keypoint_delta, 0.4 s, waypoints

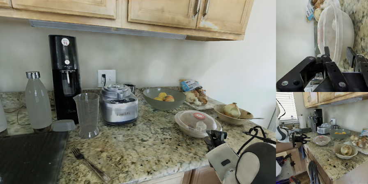R 300 322 458, 13 10 99, -2 100 -10, 36. Camera 394, 2 31 95, 100 -6 0

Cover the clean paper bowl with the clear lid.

R492434462498505500499496500
